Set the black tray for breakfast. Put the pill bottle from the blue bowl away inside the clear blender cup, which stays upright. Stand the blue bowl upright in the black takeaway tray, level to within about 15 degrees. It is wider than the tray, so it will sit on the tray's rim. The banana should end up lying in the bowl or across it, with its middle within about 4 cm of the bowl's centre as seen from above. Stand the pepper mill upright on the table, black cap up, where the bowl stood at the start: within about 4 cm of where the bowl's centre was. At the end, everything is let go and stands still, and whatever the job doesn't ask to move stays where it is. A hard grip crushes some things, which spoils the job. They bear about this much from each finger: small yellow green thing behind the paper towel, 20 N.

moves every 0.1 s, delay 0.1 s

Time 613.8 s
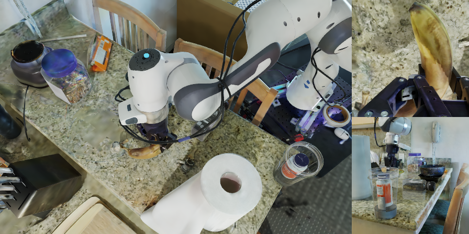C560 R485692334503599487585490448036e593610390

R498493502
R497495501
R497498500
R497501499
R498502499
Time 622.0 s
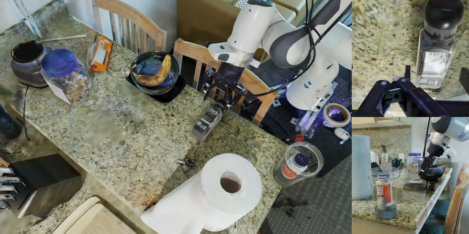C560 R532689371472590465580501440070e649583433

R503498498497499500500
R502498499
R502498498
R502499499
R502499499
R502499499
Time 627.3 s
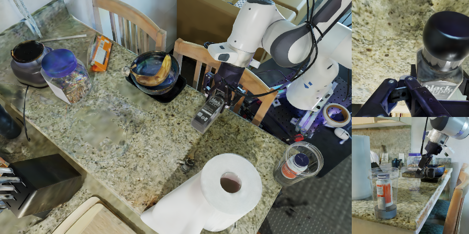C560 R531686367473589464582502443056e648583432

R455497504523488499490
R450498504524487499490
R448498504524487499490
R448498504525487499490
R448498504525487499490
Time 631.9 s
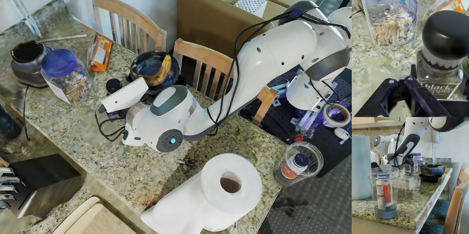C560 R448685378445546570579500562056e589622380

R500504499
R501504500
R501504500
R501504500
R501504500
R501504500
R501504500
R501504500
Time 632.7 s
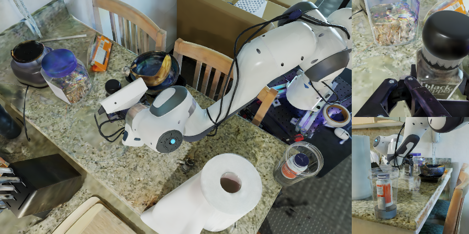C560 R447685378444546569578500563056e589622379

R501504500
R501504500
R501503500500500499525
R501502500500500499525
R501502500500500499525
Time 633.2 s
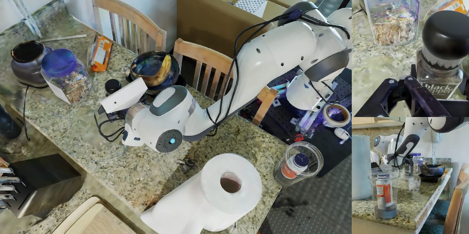C560 R447686378445546569578500562059e589622379

R501498501501500500519
R500492501501500500510
R500488501
R503480496
R507474492
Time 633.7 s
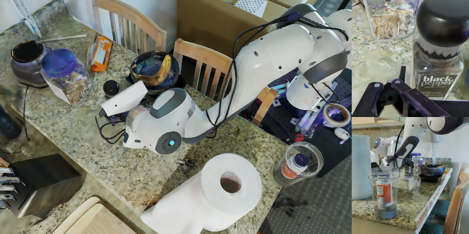C560 R448689377446548569578499562081e589623379

R516457482
R526443474
R530427473
R531419476
R524437487
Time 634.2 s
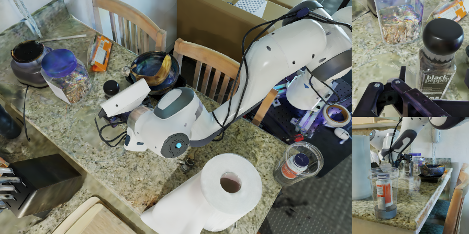C560 R451676369444547568577501564081e592620378

R517460498
R511481505
R508492508502502499500
R507494507502502499500
R507494507502502499500
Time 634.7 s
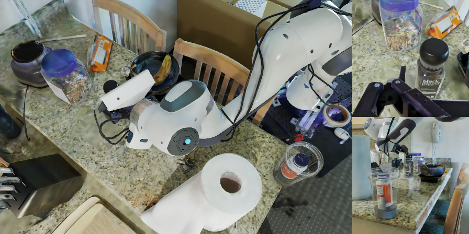C560 R454664366444547568577501564081e595616379

R506494505
R505494503
R504494502
R503494501
R502496501
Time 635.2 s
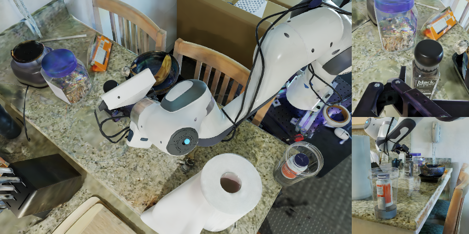C560 R456663367445547569578499562081e596615379

hold
hold
hold
hold
hold
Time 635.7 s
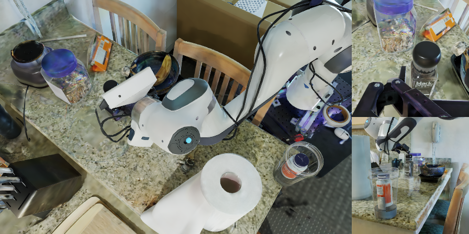C560 R456663367445547569578499562081e596614379

hold
hold
hold
hold
hold
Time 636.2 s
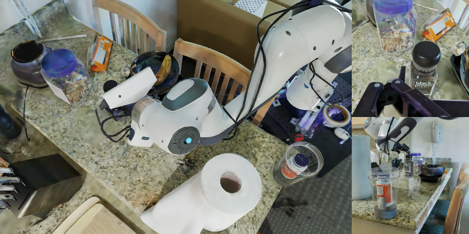C560 R456663367445547569578498562081e596614379

hold
hold
hold
hold
hold
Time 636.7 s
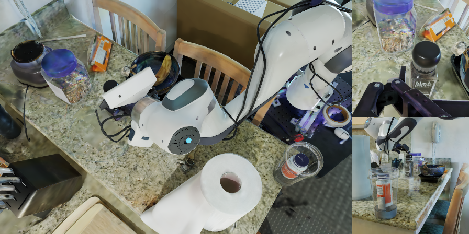C560 R456663367445547569578498562081e596614379

hold
hold
hold
hold
hold
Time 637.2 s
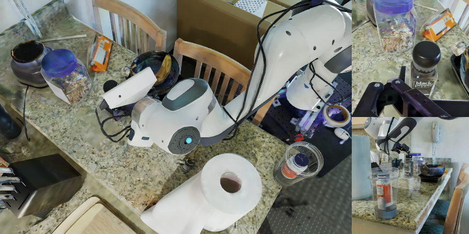C560 R456663367445547569578498563081e596614379

done
